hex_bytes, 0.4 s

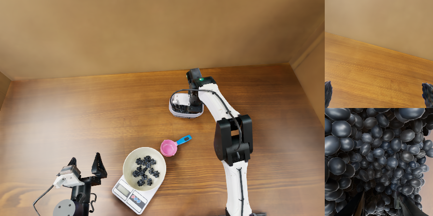R 140 824 439, -2 99 15, 7 -15 99, 27. L -274 670 156, -10 8 99, 96 -25 12, 88. Camera 865, -1 88 47, 100 1 0

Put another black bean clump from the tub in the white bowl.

8028128047F58137F7CBF800800800800800800000
